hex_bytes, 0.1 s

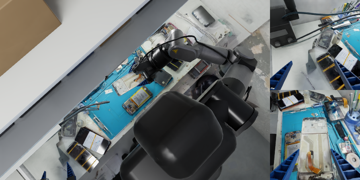R -1 946 203, -61 70 -37, -52 0 86, 76. L -344 896 -217, -29 60 75, 93 -2 37, 101. Camera 1051, 0 99 15, 100 0 0

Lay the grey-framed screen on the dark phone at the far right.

7F88077E87E27EF807640800800800800800800000
